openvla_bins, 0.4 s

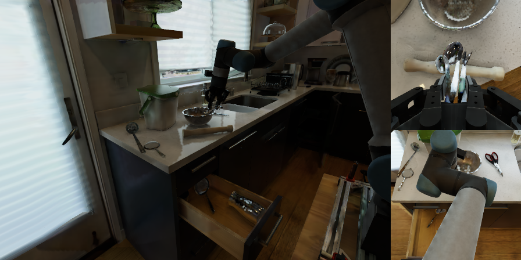R 94 -123 954, -14 85 51, 93 -7 36, 29. Camera 393, -2 -93 -36

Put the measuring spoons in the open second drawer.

162 168 58 147 77 125 1
